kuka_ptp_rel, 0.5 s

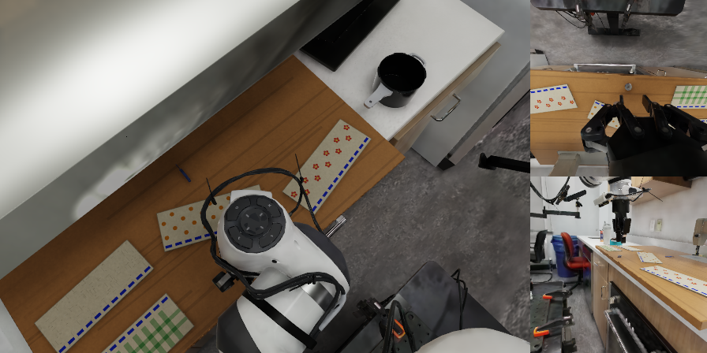R joints -1 -14 10 -145 4 136 5, 453 70 124, 8 2 -100, -2 100 2, 46. Camera 325 141 907, 28 -26 -93, -68 -73 0

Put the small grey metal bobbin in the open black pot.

PTP_REL {A1 0.06, A2 2.32, A3 0.09, A4 2.02, A5 -0.10, A6 -1.84, A7 0.28}
GRIP(46.1)
